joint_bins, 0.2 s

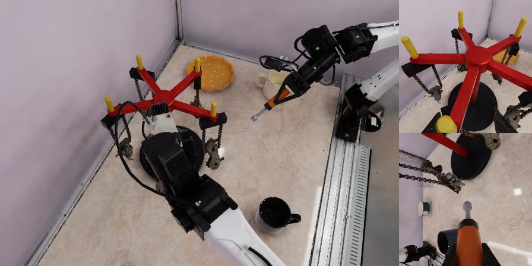R joints 30 62 52 -30 -17 50, 258 -190 219, 48 62 -62, 1 -71 -70, 24. L joints -25 104 102 -24 22 10, 462 116 328, 59 -70 -40, -76 -65 1, 54. Camera 242 413 885, 23 -50 -83, -91 -41 0

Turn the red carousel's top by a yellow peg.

128 128 128 128 128 128 0 109 118 116 133 96 114 147
